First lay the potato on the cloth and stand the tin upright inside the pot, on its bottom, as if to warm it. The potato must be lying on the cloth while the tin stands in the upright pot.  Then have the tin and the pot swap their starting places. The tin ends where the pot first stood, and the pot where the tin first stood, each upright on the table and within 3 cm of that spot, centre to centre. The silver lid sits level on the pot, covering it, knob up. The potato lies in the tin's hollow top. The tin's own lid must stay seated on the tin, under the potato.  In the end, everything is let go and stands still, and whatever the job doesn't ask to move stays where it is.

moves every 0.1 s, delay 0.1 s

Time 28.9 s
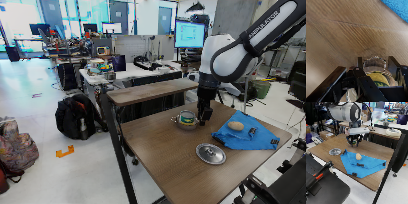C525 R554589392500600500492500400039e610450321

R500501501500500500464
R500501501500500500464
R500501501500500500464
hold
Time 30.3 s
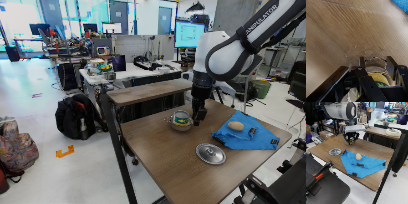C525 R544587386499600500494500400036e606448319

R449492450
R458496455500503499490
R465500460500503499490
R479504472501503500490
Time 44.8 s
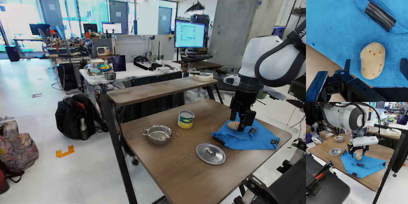C525 R589589385500600500492500400076e626439317

R500498499
R500498499
R500498499
R500498499
R500498499
R500498499
R500498499
R500498499500500500460
R500498499500500500460
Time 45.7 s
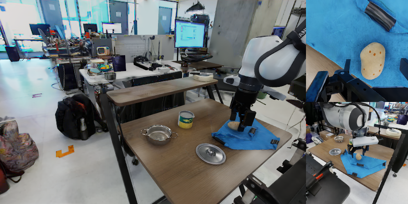C525 R589589385500600500492500400074e626439317

R500498499500500500460
R500498499500500500460
R500498499500500500460
R500499498500500500460
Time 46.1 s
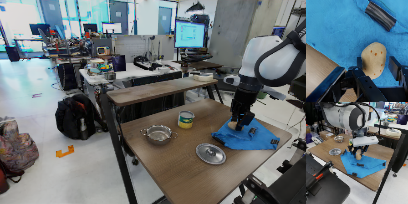C525 R589589385500600500492500400039e626439317

R500499498499500500466
R500500498499500500472
R500500498499500500472
R500500498500500500472
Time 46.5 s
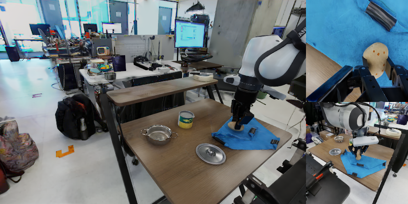C525 R589589385500600500492500400028e626438317

R500500498
R500500498
R500500498
hold
R499489495
R497478493
R486469495
R476463498
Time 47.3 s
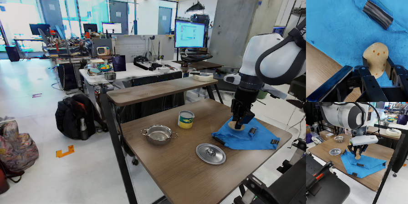C525 R588587384500600500492500400028e625437316

R459465506
R445470512
R432474517
R423477520499502498490
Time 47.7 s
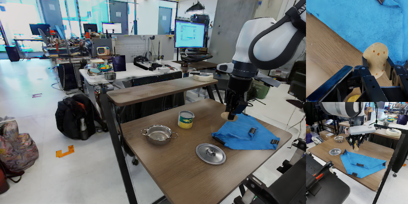C525 R576576385499600501494501400028e622432313

R419479522499503499490
R418482523499504499490
R424496523499504499490
R431509523499504499490
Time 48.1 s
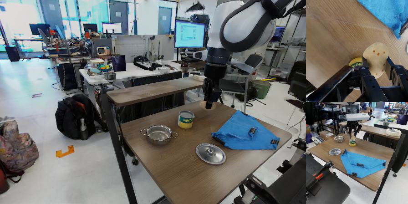C525 R552566388499600501496501400028e612433312

R452525520499504500490
R472535518499505500490
R489533516499505499490
R499525515500505499490
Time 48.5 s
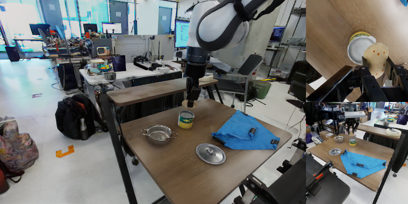C525 R537568390499600500496500400028e605440314

R501515514501504498490
R500509513501503498490
R499507511501503498490
R499507510501503498490
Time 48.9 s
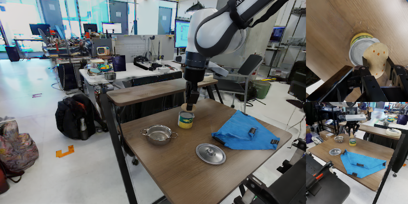C525 R537572392498600499494499400028e604443316

R499508508501503498490
R499507506
R500504504
R501501503
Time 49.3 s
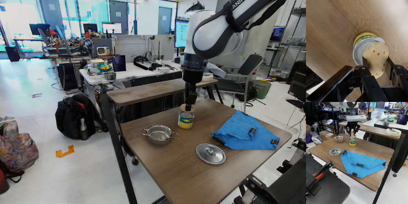C525 R537574393499600499492499400028e603446317

R502499502
R502498501
R502498499
R501499498
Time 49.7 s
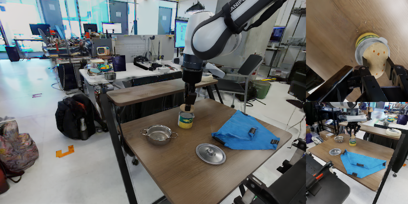C525 R537574394500600500492500400028e602447317

R501499498
R501499498
R501499498
R501499498
R501499498
R500505500
R499510503
R500515501
R500519500
R499516502
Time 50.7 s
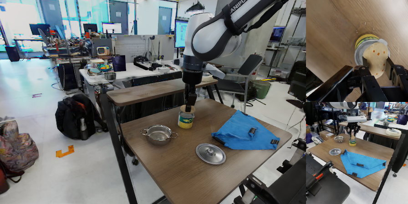C525 R538575394501600499492499400028e602447317

R497511504
R495506506
R494504507
R494503507
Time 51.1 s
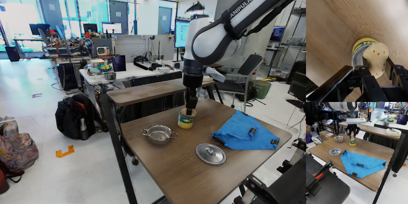C525 R538578393501600498492498400028e602448318

R495504506
R497504504501500501529
R498503502500500501529
R499501501500500500529
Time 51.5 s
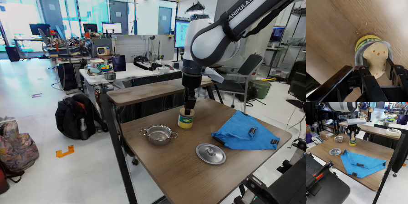C525 R537579394500600500492500400031e602449318

R500499501500500500521
R500499500500500500512
hold
hold
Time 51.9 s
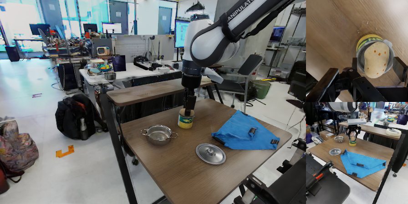C525 R537579395500600500492500400057e602450318

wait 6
R503487495
R505475492
R506460490
R507448487
R512456469
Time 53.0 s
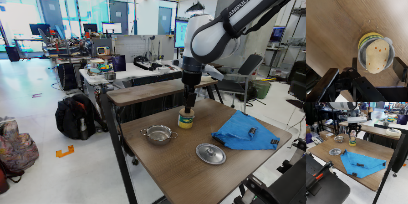C525 R537574396500600502492502400057e602447317

R517468452
R522493435496501500500
R523512426497501501500
R527524417
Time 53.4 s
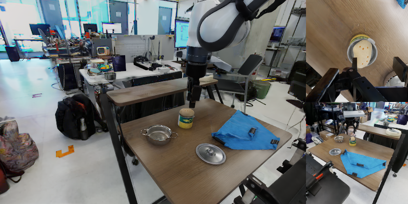C525 R539567387501600501492502400057e604437313

R531528412
R533529415
R533529420
R526530439
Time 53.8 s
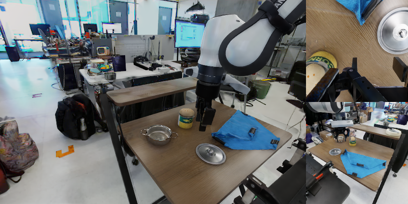C525 R545579364500600499492499400057e605432310

R519531456
R510526476
R504523489
R500515496
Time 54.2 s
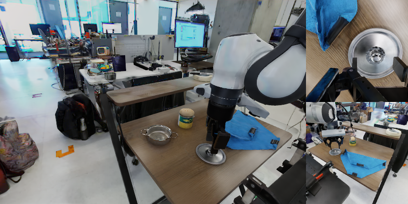C525 R551589351501600499492499400057e603432309

R498508499
R497503501
R496501502
R496500502
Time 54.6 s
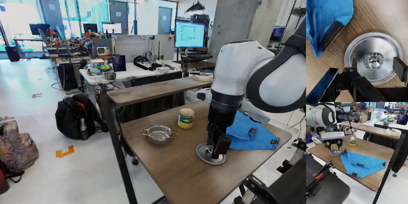C525 R552592350500600499492499400057e602434310

R496500502
R497501501
R498501501
hold
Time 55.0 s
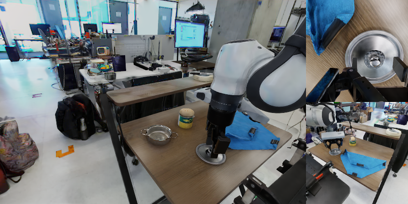C525 R551592350500600500492500400057e601434310

hold
hold
hold
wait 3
R500500500500500500460
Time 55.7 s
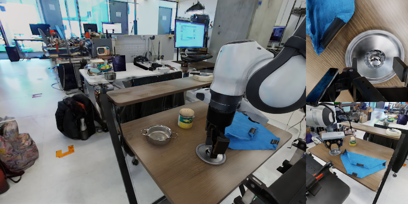C525 R551592350500600500492500400057e601434310

R500500500500500500460
R500500500500500500460
R500500500500500500460
R500500500500500500466
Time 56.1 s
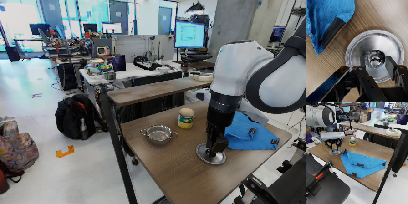C525 R551592350500600500492500400030e601434310

R500500500500500500475
R500500500500500500482
R500500500500500500483
R500500500500500500483
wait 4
R502489496
R505478493
R498467496
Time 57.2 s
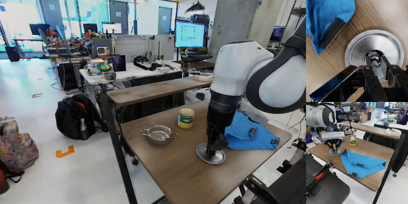C525 R551592350500600500492500400018e601434310

R491456498
R477455503
R467459507
R450467516497500499490
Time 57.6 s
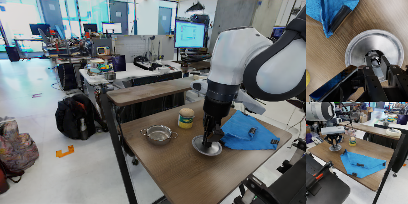C525 R545584353499600502492502400018e602430307

R437475524497500499490
R428481528497500499490
R422487528496500499490
R425496525496500500490
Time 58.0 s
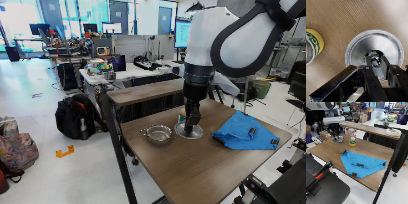C525 R528574361500600504492504400018e598431306

R430504523495500500490
R449514516495500500490
R465521511495500500490
R481518505495500501490
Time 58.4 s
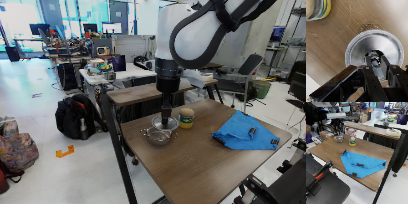C525 R510574367501600504492504400018e589441308

R492512502495500501490
R497504501496500500490
R499498499496499500490
R500496498496499500490
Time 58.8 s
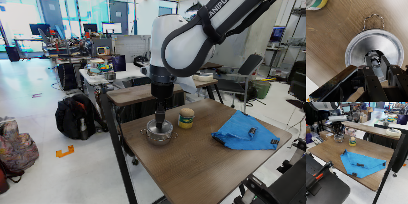C525 R507579369500600503491503400018e587447310

R500496496496499500490
R500497496497499500490
R499498496
R499499496
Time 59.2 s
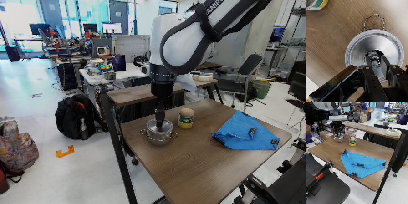C525 R507578369500600501491501400018e587447310

R500499497
hold
hold
hold
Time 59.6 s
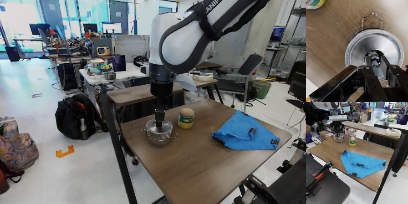C525 R506578368500600500492500400018e586448310

hold
R499507502
R498515504
R499521503
R499525502
R499520503
R498514505
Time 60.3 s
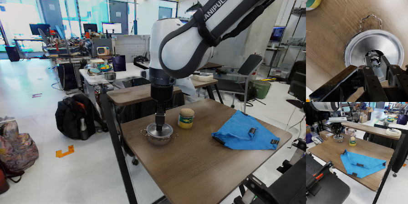C525 R507582367501600498491498400018e586450311

R497508507
R497504508
R497504508
R498504507
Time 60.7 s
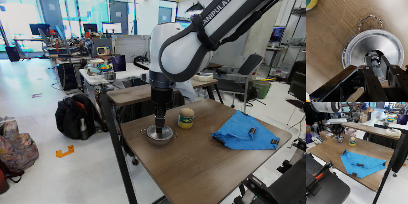C525 R507583367500600498491498400018e586451311

R498504504502499500523
R499503502501499500523
R499502501501499499523
R500500501501500499514
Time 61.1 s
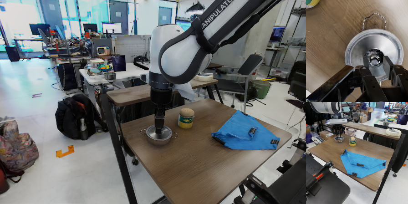C525 R506585369499600499492499400030e585452311

R501500501500500499505
hold
hold
R502500499
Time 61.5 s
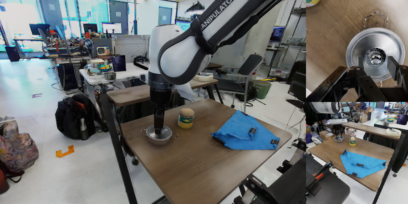C525 R506585369500600500492500400040e585452311

R502500499
R502499499
R502499499
hold
R503489497
R504480495
R505466494500500500540
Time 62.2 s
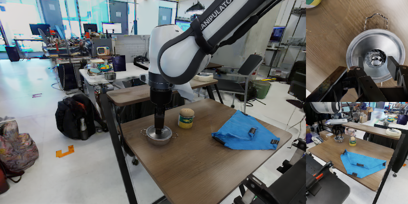C525 R506584369500600500492500400040e585452311

R506455492500500500540
R510448487499500500540
R514446482499501500532
R517448478498501500523
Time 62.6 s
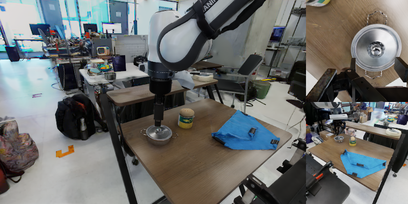C525 R505574371500600502493502400065e586446310

R519450475498501501514
R519458474497501501500
R518465475497501501500
R516477478497501500500
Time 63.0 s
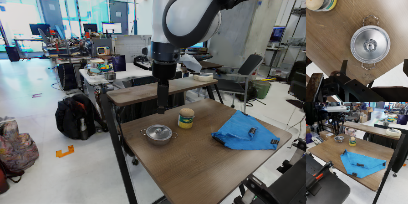C525 R508562369500600503493503400084e590437306

R512486481497501500500
R509492483497501501500
R506495485497501501500
R505495486497501502500
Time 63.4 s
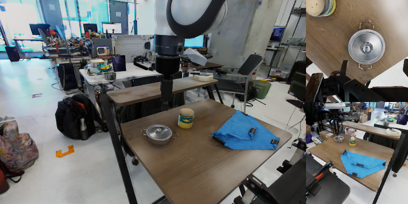C525 R510558367501600502493502400084e592433305

R505494487497501502500
R504494490
R503495493
R501497497
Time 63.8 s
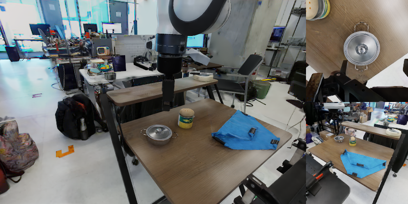C525 R511557364501600500491500400084e593431304

hold
R498501501
R498502501
R498502502
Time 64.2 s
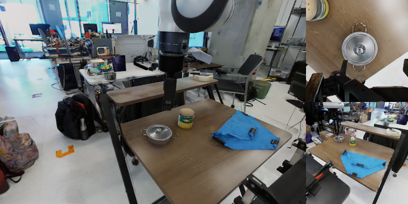C525 R512556363500600500492500400084e594430303

R498502502
R498502502
R498502502
R498502502
R498502502
R498502502
R498502502
R498502502
R498501502
R498501502
R499500502
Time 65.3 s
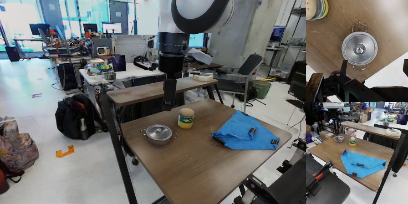C525 R512557363500600499492499400084e594430303

hold
hold
hold
hold
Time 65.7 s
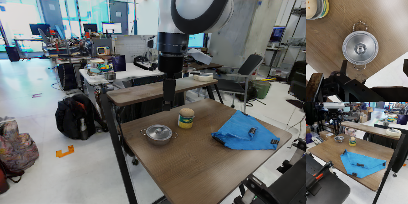C525 R511557364499600500492500400084e594430304

hold
hold
hold
hold
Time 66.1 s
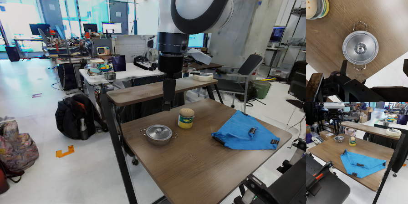C525 R511557364499600500492500400084e594430304

done
